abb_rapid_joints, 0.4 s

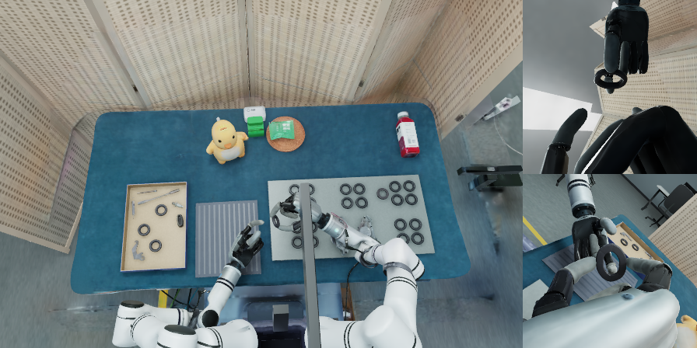R joints 46 -107 0 -45 -106 88 57, 335 -13 205, -31 89 -34, 71 45 54, 37, tips 23 97 116, 18 129 142, -2 80 88, -16 86 79, -35 85 78. L joints -16 -108 -5 -102 71 60 -72, 318 40 181, 57 -52 64, 66 -17 -73, 54, tips -8 84 128, 4 128 154, 10 74 84, 22 85 73, 39 88 65. Camera 58 49 1342, 36 -2 -93, -4 -100 0
T_ROB_R: MoveAbsJ [46.0,-106.8,0.4,-45.3,-106.4,87.5,56.8], vmax, fine, tool0;
T_ROB_R: g_MoveTo 36.5;
T_ROB_R: Set_thumb [23.0,97.4,115.8];
T_ROB_R: Set_index [18.3,128.9,141.7];
T_ROB_R: Set_middle [-2.1,80.2,88.3];
T_ROB_R: Set_ring [-15.9,86.4,78.9];
T_ROB_R: Set_little [-35.0,85.4,77.6];
T_ROB_L: MoveAbsJ [-16.2,-108.0,-5.4,-102.4,71.0,60.2,-71.6], vmax, fine, tool0;
T_ROB_L: g_MoveTo 53.7;
T_ROB_L: Set_thumb [-8.3,84.2,128.4];
T_ROB_L: Set_index [3.8,128.1,154.2];
T_ROB_L: Set_middle [10.4,73.5,83.6];
T_ROB_L: Set_ring [21.7,85.3,73.0];
T_ROB_L: Set_little [38.6,87.9,65.4];

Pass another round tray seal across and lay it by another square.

T_ROB_R: MoveAbsJ [43.6,-99.8,-0.7,-55.3,-105.8,84.9,51.8], vmax, fine, tool0;
T_ROB_R: g_MoveTo 33.9;
T_ROB_R: Set_thumb [23.1,97.1,116.4];
T_ROB_R: Set_index [18.3,129.0,141.8];
T_ROB_L: MoveAbsJ [-16.8,-101.4,-5.4,-105.5,68.5,59.1,-68.5], vmax, fine, tool0;
T_ROB_L: g_MoveTo 61.0;
T_ROB_L: Set_thumb [-8.3,84.6,127.9];
T_ROB_L: Set_index [4.0,127.5,154.0];
